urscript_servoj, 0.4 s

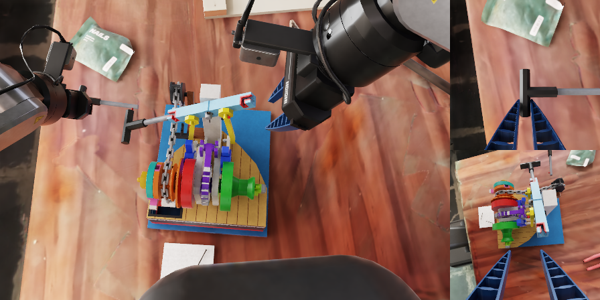R joints -110 -75 77 -101 56 -75 67, 372 -96 308, 4 40 -91, 98 -21 -5, 43. L joints -87 67 -97 -85 -101 -42 -127, 536 289 74, 46 0 -89, -18 -98 -9, 15. Camera 134 -7 775, 37 -3 -93, -7 -100 0
servoj([-1.9258, -1.3060, 1.3421, -1.7630, 0.9708, -1.3085, 1.1633]) # right
rq_move(146) # right
servoj([-1.5181, 1.1776, -1.6895, -1.4844, -1.7605, -0.7245, -2.2082]) # left
rq_move(218) # left

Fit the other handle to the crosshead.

servoj([-1.8431, -1.3017, 1.4464, -1.6789, 0.7835, -1.3901, 1.4707]) # right
rq_move(47) # right
servoj([-1.5819, 1.4362, -1.6052, -1.9604, -1.7318, -0.9046, -1.8434]) # left
rq_move(255) # left
